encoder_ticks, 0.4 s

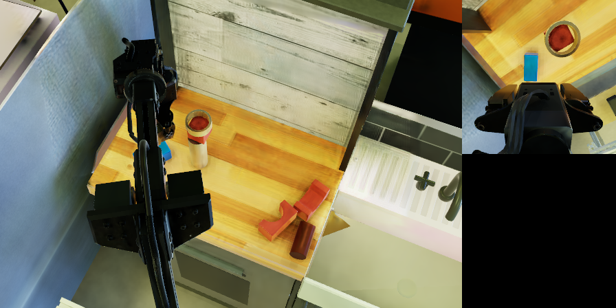R joints 33 26 -6 3 70 65, 322 217 151, -2 3 -100, -54 -84 -1, 52. Camera -35 -73 912, 41 19 -89, 42 -91 0
2429,2347,1974,2083,2841,2782,52

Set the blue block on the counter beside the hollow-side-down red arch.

2461,2418,1987,2068,2752,2845,52
